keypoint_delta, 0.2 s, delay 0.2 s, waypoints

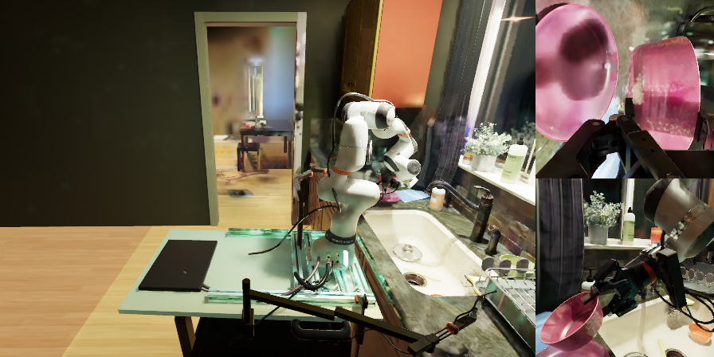R 725 626 1648, 7 50 86, 4 -87 50, 49. Camera 781, 0 36 93, 100 0 0

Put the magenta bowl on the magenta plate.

R505566527500467518497535480
